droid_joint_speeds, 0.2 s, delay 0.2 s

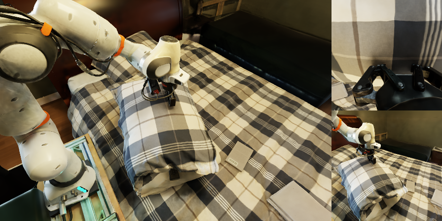R joints 5 4 1 -127 -1 132 25, 535 49 364, -1 -1 -100, 33 94 -1, 63. Camera 185 -454 997, 36 56 -75, 84 -55 0

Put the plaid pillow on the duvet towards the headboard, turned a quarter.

[0.15, 0.24, 0.06, 0.29, -0.01, -0.05, 0.58, 0.74]
